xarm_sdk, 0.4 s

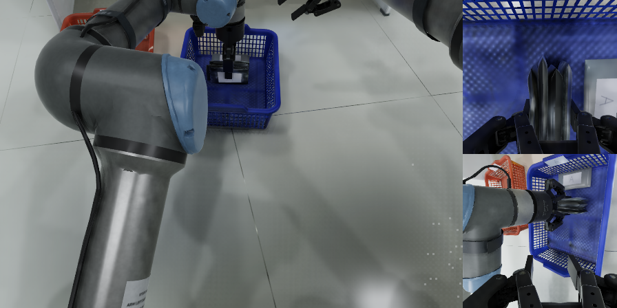R 723 -148 279, 4 71 -71, -4 -71 -71, 44. L 793 -17 43, -1 0 -100, 100 -7 -1, 46. Camera 0 -3 703, 60 -2 -80, -1 -100 2
right.set_servo_cartesian([722.7, -147.6, 279.3, -135.0, 0.1, -3.2])
right.set_gripper_position(431)
left.set_servo_cartesian([792.9, -17.2, 42.8, -179.7, -0.3, 86.2])
left.set_gripper_position(449)

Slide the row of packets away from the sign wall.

right.set_servo_cartesian([722.7, -147.6, 279.1, -135.0, 0.1, -3.2])
right.set_gripper_position(426)
left.set_servo_cartesian([766.4, -15.3, 45.4, -179.9, -0.2, 86.2])
left.set_gripper_position(57)
